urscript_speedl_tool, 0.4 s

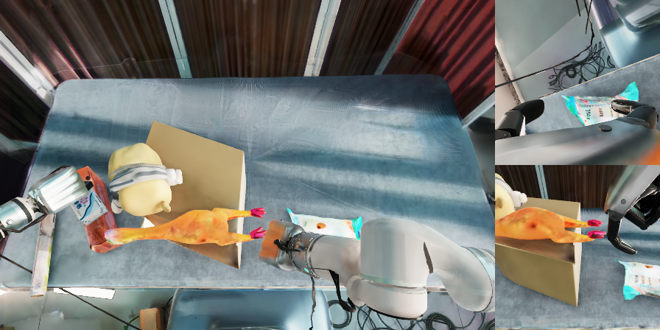R 85 610 99, 49 83 -27, -74 56 38, 73, tips 0 83 130, -8 143 145, -16 79 91, -33 80 78, -49 79 65. L -466 695 304, -35 87 34, 76 5 64, 31, tips -11 94 121, 4 120 149, 11 78 90, 26 80 78, 42 87 67. Camera 856, -2 88 47, 100 2 0

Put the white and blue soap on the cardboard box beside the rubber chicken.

speedl(in_tool([0.000, 0.000, 0.000, 0.00, 0.00, 0.00]), a=5) # right
rq_move(85) # right
set_thumb([0.000, 0.000, 0.000]) # right
set_index([0.000, 0.000, 0.000]) # right
set_middle([0.000, 0.000, 0.000]) # right
set_ring([0.000, 0.000, 0.000]) # right
set_little([0.000, 0.000, 0.000]) # right
speedl(in_tool([-0.043, -0.011, -0.003, -0.02, -0.32, -0.13]), a=5) # left
rq_move(40) # left
set_thumb([0.005, -0.039, 0.043]) # left
set_index([-0.012, 0.062, 0.006]) # left
set_middle([0.000, 0.000, 0.000]) # left
set_ring([0.000, 0.000, 0.000]) # left
set_little([0.000, 0.000, 0.000]) # left
